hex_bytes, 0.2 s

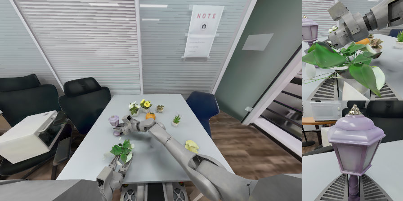R -289 565 484, -86 41 31, 34 0 94, 24. L -156 570 281, 23 25 94, 97 0 -24, 71. Base. Camera 632, 0 53 85, 100 0 0

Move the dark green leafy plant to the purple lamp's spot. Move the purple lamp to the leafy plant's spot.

805803802800800800DFC8008008008008008007D8800800800
